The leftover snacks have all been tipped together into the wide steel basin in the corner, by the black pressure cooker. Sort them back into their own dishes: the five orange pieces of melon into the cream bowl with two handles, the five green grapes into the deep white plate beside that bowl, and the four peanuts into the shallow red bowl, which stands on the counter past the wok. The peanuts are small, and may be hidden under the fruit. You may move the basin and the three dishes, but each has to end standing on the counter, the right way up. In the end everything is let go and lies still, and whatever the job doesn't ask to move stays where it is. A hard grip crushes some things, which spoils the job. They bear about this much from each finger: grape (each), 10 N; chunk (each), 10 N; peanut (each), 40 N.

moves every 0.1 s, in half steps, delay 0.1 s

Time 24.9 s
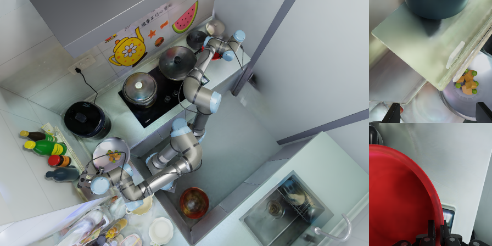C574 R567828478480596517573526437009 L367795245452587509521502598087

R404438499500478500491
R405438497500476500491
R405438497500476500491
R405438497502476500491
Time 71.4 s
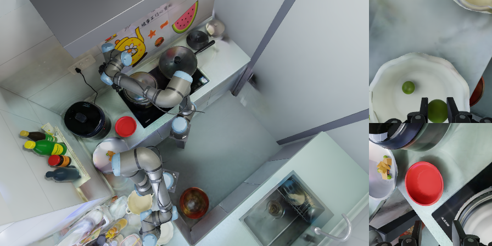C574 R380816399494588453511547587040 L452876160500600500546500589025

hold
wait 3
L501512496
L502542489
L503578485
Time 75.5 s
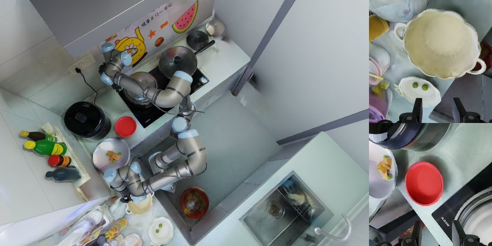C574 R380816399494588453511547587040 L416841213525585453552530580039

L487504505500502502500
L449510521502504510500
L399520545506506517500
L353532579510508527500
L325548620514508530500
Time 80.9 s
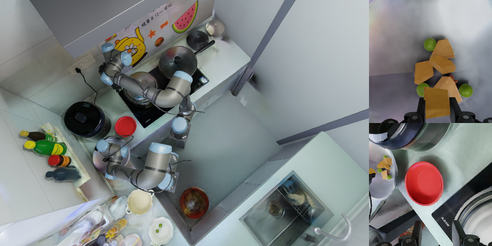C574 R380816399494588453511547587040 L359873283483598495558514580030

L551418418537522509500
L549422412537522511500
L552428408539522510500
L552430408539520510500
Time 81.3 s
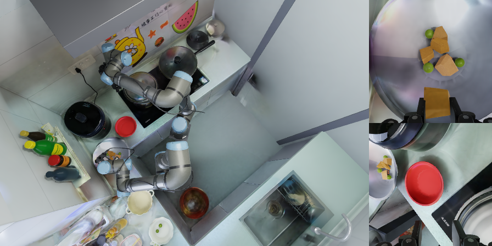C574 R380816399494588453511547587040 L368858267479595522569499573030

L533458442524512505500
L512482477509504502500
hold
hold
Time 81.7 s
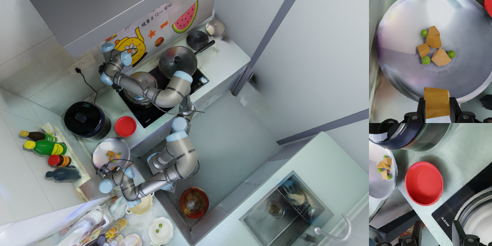C574 R380816399494588453511547587040 L372852260478592533573493568030

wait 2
L504508481498500500500
L516524429487498498500
L541546363476494493500
L572560316467492486500
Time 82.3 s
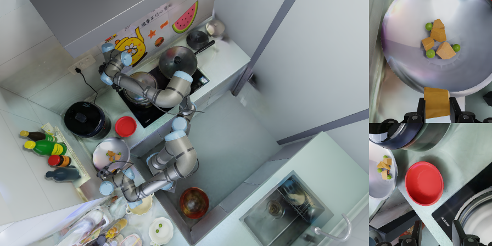C574 R380816399494588453511547587040 L375856248479594526572497570030

L606566299463492481500
L630562310466492474500
L641554340474494473500
L627540384482494473500
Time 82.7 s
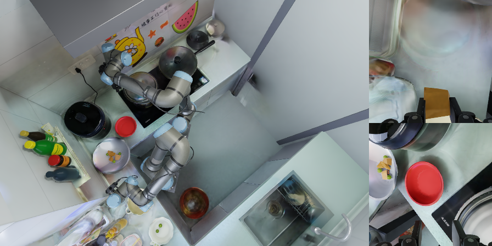C574 R380816399494588453511547587040 L397867213492600504568502574030

L588526433490498482500
L539512474496498491500
L509504496
hold
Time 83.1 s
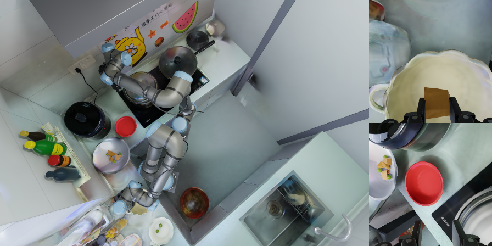C574 R380816399494588453511547587040 L408871204500600500567500574030

hold
hold
L500514498
L497546495
L496584491
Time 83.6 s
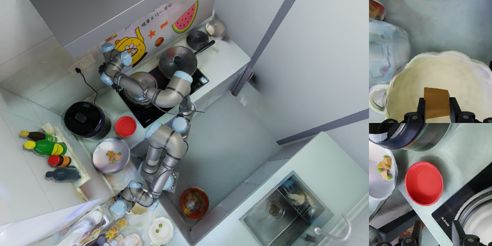C574 R380816399494588453511547587040 L407873204500600500567500574030

L499606496
L505600505
L506570509
L503532505
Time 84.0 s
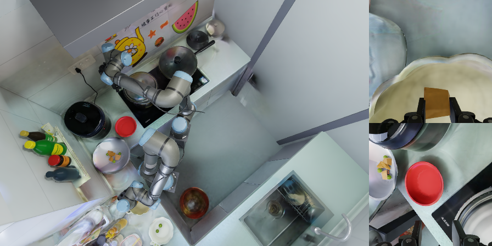C574 R380816399494588453511547587040 L408891204500600500567500574030

L500508500
hold
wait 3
L500500500500500500507
L500500500500500500507
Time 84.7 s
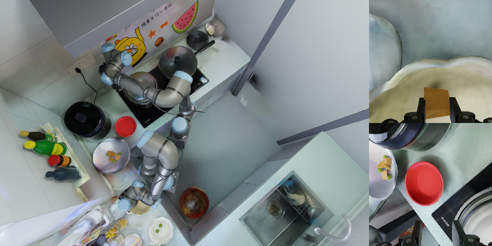C574 R380816399494588453511547587040 L408892204500600500567500574030

L500500500500500500507
hold
L498478502
L497456505
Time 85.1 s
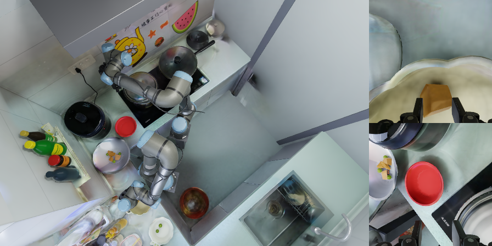C574 R380816399494588453511547587040 L408891204500600500567499574037

L486428519483504497500
L478416531468506492500
L465414546457510490491
L459420551459508488491
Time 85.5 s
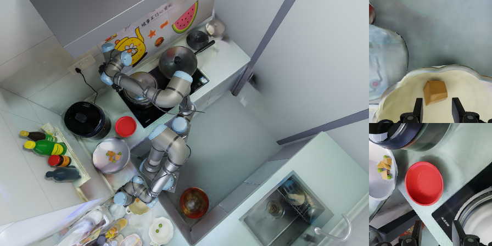C574 R380816399494588453511547587040 L404876209504599484569509571037

L451430561459508488492
L450436565459508488500
L468462543474506493500
L488486519489502498500
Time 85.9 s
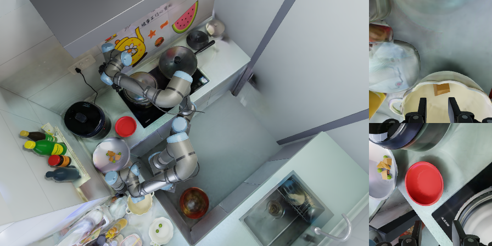C574 R380816399494588453511547587040 L395865220509591460574521564029

hold
hold
L488500511504508497500
L456500544513526491500
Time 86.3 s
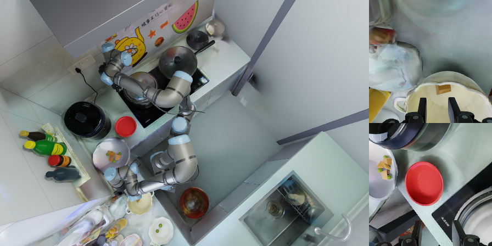C574 R380816399494588453511547587040 L395865220509591460574521564029

L411504594523552483500
L380510649534576475500
L371520696539590470500
L382530730540596467500
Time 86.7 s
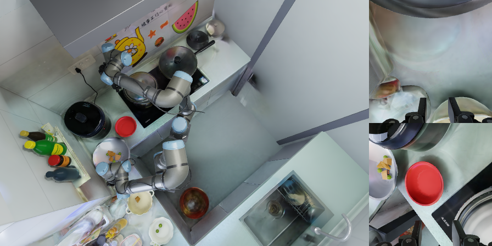C574 R380816399494588453511547587040 L375866244508596475596500529029

L408540748538594468500
L439544739535586470500
L468542701528568476500
L488530631517544484500
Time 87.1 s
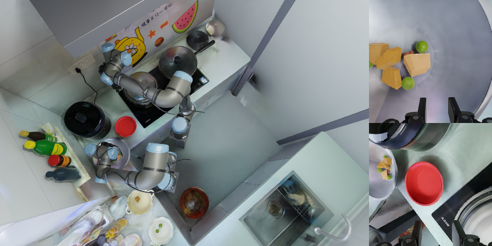C574 R380816399494588453511547587040 L362874287517598491594481472029

L498514558509520492500
L501504514
hold
hold
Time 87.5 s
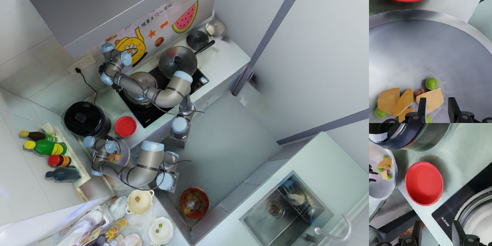C574 R380816399494588453511547587040 L361875294519598493591479463029

hold
L502528500
L505588497
L515640493
L521628492
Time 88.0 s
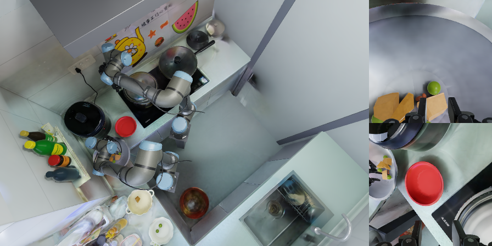C574 R380816399494588453511547587040 L362889294519598493591480463029

L513566493
L504518497
hold
hold
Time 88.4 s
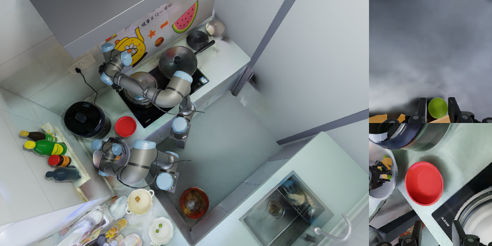C574 R380816399494588453511547587040 L364897293519598493591479463029

hold
hold
L500500500498500500492
L500498500498500500492
L500498500500500500492
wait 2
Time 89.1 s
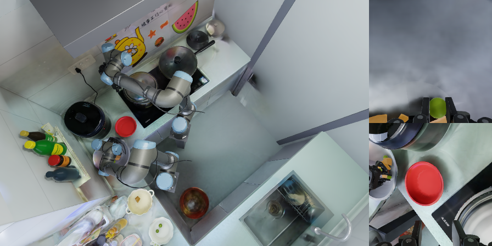C574 R380816399494588453511547587040 L364897293519598493591479463021

hold
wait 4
L500478498
L499456496
L506418478508488509500
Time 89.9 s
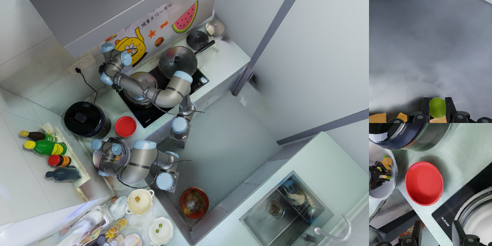C574 R380816399494588453511547587040 L364893293520598492591479463021

L516400460518478519500
L532394436524470526500
L538406427524472526500
L546418415524472526500
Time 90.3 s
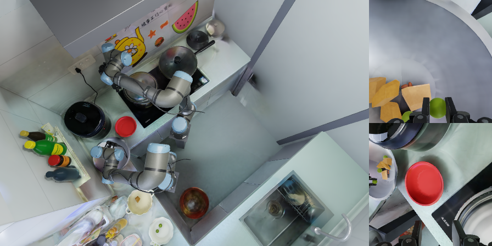C574 R380816399494588453511547587040 L369875283507600507597495476021

L549424412526472525500
L554430407526472525500
L554430407523472524500
L554430407523470524500
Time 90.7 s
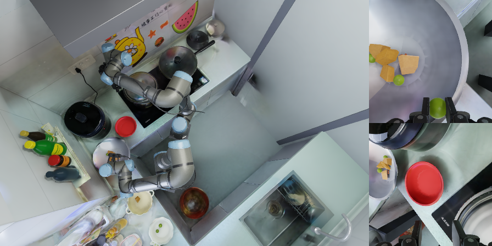C574 R380816399494588453511547587040 L379862266488597522599513495021

L554430407523470524500
L554432407524472526500
L554432407524472526500
L533456440514482518500
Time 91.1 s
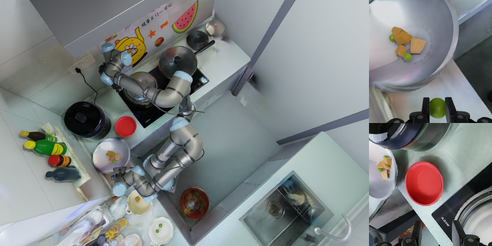C574 R380816399494588453511547587040 L390849250469589533595527517021

L511478473506492507500
hold
hold
hold
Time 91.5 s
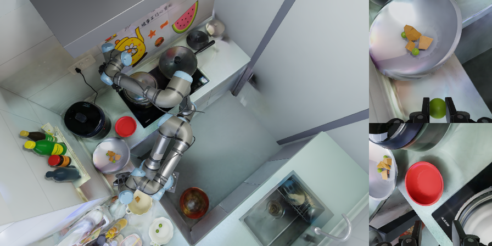C574 R380816399494588453511547587040 L391847246465587534593530521021

hold
L498502480498496498500
L497512425494484493500
L504526350491468486500
L526542278487452476500
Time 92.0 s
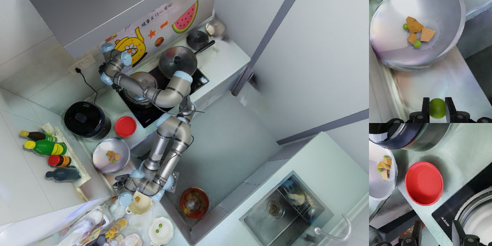C574 R380816399494588453511547587040 L391849234465590528592527528021

L563554232486442470500
L612568210487434466500
L586546315494456479500
L617552325495454476500
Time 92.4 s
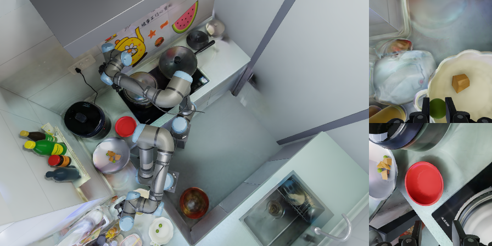C574 R380816399494588453511547587040 L406859186476597509580514559021

L659558318494448473500
L640554347495456476500
L644550385498460478500
L653552401498460478500
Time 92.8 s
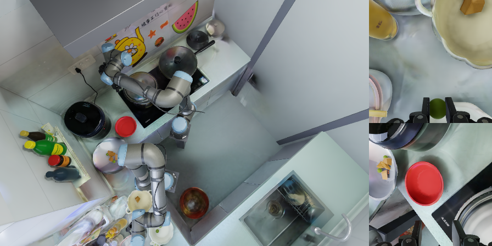C574 R380816399494588453511547587040 L429868161488599502564506576021

L685560397499452476500
L617538445499470486500
L553516479501486494500
L511504496
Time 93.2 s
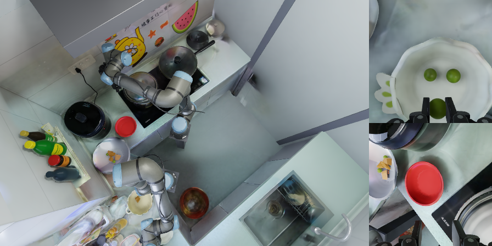C574 R380816399494588453511547587040 L454876147500600500545500589021

hold
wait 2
L502514498
L502544491
L503580487
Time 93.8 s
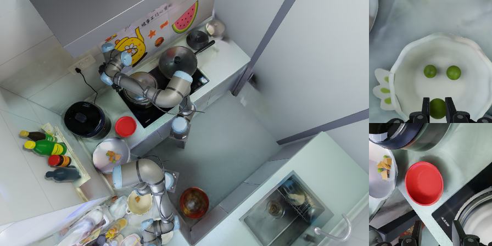C574 R380816399494588453511547587040 L454879147500600500545500589021

L502602489
L501598496
L500568500
L500532502
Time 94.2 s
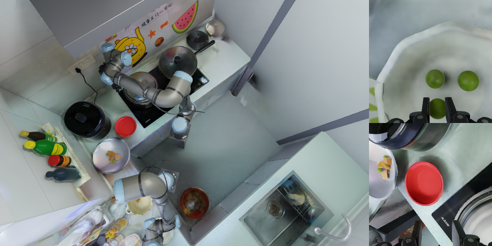C574 R380816399494588453511547587040 L454895145500600500545500589021

L500508502
hold
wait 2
L500500500500500500506
L500500500500500500506
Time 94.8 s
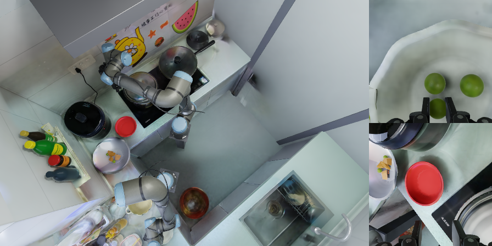C574 R380816399494588453511547587040 L454896145500600500545500589021

L500500500500500500506
hold
L498478502
L497456505
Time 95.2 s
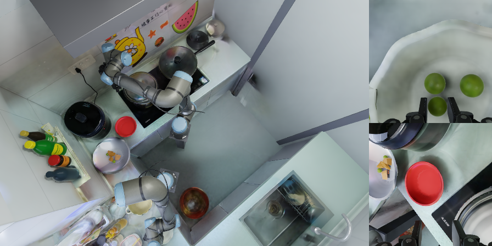C574 R380816399494588453511547587040 L454896146500600500545500589027

L486418523494502499500
L476400540487502498500
L460396563483502497510
L454406573483500497510
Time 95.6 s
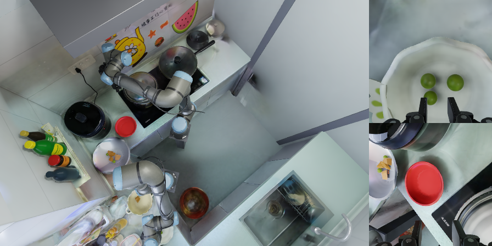C574 R380816399494588453511547587040 L451879152501600494546505589027

L448418584483502497510
L447424589481502498500
L444430593483502497500
L444432595483500497500
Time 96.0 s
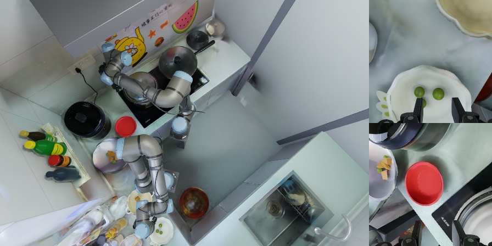C574 R380816399494588453511547587040 L441864168502598483547514587037

L444432595483502497500
L444432593481502498500
L444430593483502497500
L444430593483500497500
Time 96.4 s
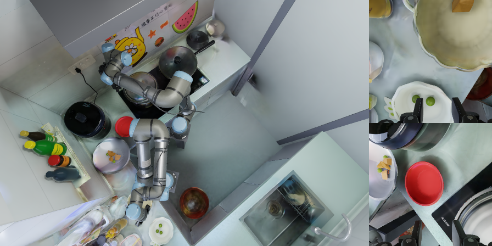C574 R380816399494588453511547587040 L430852186504596472548523585037

L444430593483502497500
L444432593483502497500
L444430595483502497500
L444432595483500497500
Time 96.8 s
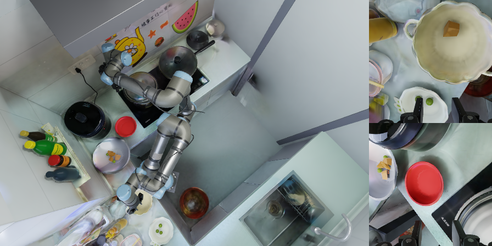C574 R380816399494588453511547587040 L420839203505592462549531581037

L442432594483502497500
L442432594483502497500
L442432594483502497500
L444432595483502497500
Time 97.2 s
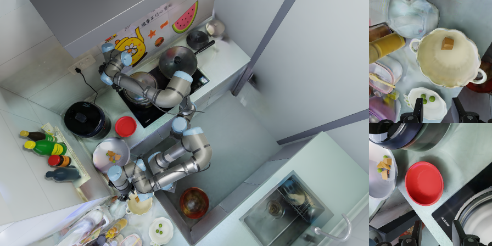C574 R380816399494588453511547587040 L410827221506587452551539577037

L465458558489500498500
L485482526
hold
hold
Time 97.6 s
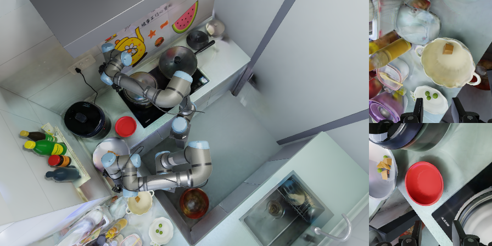C574 R380816399494588453511547587040 L405821228507585448551542575037

L489506504502500502500
L457524521507502505500
L412550547516502507500
L373580575524500509500
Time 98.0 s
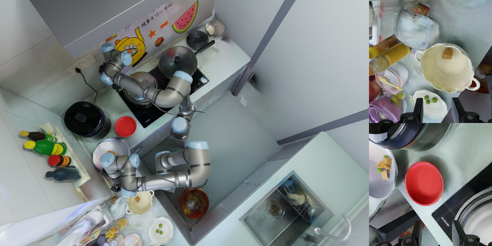C574 R380816399494588453511547587040 L398825232505587451551540576037

L349604600531500510500
L342624624535500511500
L347640642537500509500
L364646651536498507500
